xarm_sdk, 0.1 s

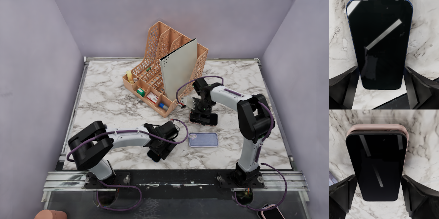R 322 -163 29, 4 15 -99, 98 -18 1, 71. L 142 74 16, 21 -19 -96, -65 -76 0, 71. Camera -168 52 958, 50 -1 -87, 0 -100 1
right.set_servo_cartesian([322.0, -163.2, 29.0, 179.3, -8.6, 79.7])
right.set_gripper_position(717)
left.set_servo_cartesian([142.2, 74.3, 15.7, 179.8, -16.5, -40.8])
left.set_gripper_position(716)

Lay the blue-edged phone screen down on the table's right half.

right.set_servo_cartesian([322.9, -163.1, 32.0, 179.2, -8.7, 79.7])
right.set_gripper_position(574)
left.set_gripper_position(572)
